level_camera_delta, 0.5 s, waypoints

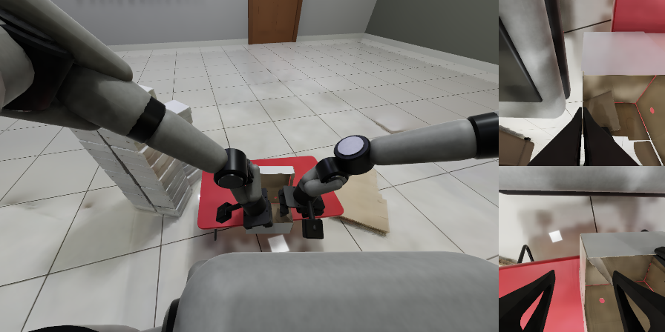R 132 471 265, -13 99 0, -99 -13 -2, 66. L 48 468 235, 35 94 -2, -1 2 100, 1. Base. Camera 542, 0 71 70, 100 0 0

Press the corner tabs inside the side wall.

R500501500501500485488 L497500501500500500499
